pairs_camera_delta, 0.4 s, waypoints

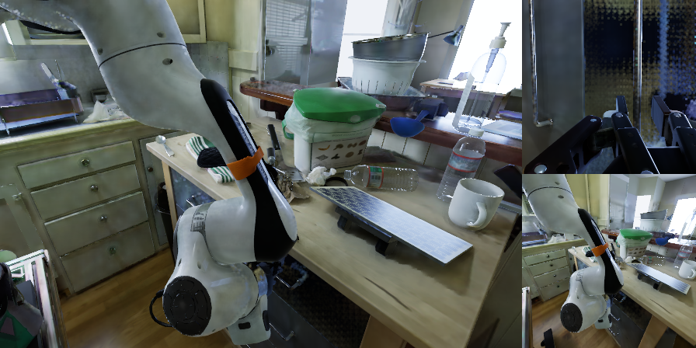R 31 238 631, 35 24 90, 49 -87 3, 30. Camera 389, 2 -89 -46

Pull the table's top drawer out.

position x=+0 y=+0 z=+1 rotation rx=-0.1 ry=-0.1 rz=+0.0 grip=-30
